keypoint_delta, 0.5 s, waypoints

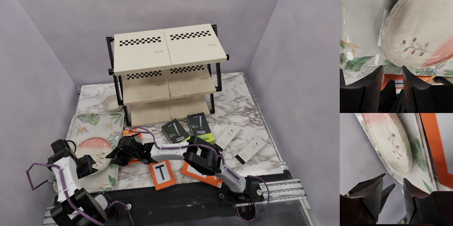R -304 888 329, -78 58 25, 48 80 -35, 33. L -382 886 284, -6 99 14, -41 -15 90, 32. Camera 962, -2 83 55, 100 2 0

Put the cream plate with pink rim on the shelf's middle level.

R501501501503506498500498501 L502503496506504485504498493
